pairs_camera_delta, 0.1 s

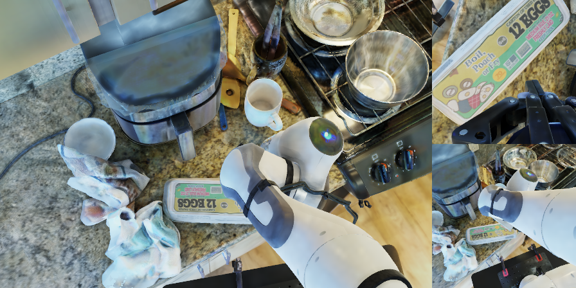R 57 69 1194, -37 24 90, -67 -74 -8, 1. Camera 1284, 0 -32 -95

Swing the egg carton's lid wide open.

position x=+32 y=+22 z=-6 rotation rx=-6.1 ry=-5.8 rz=+11.0 grip=+1
